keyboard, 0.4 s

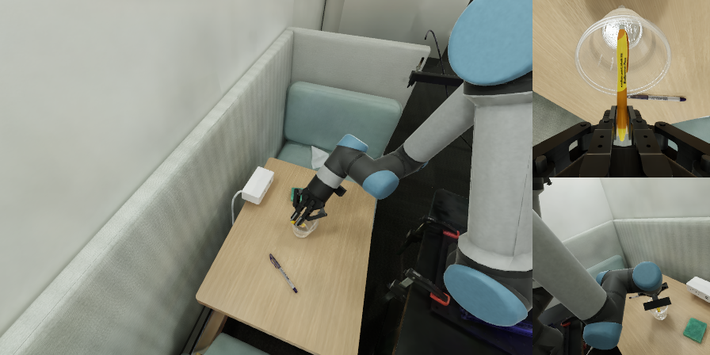R 139 699 437, -47 80 -37, 62 0 -78, 11. Camera 817, 4 75 65, 100 -6 0

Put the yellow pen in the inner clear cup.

> x8
